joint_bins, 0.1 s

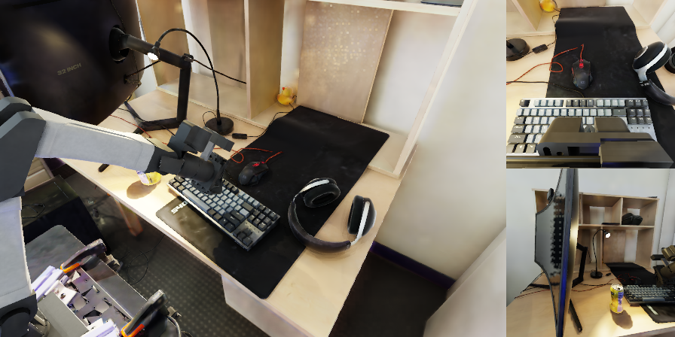R joints -9 112 71 -5 0 0, 476 -74 73, 69 -11 -71, -16 -99 0, 0. Camera 84 -471 621, 62 44 -65, 56 -83 -2

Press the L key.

128 131 128 128 128 128 0
